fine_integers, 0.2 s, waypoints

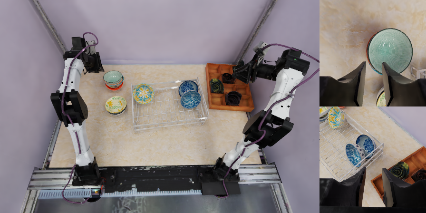R 383 -364 338, 59 74 -32, 78 -63 -2, 30. L 559 318 167, 61 -17 -77, -1 -98 21, 25. Camera -137 7 924, 51 -3 -86, -3 -100 2
38257,-36407,33761,-19933,-9327,-14185,2999,55910,31802,16746,27786,940,9460,2548

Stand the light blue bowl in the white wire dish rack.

38277,-36337,33781,-19896,-9397,-14234,3036,56608,32897,15241,27860,1574,9372,2562
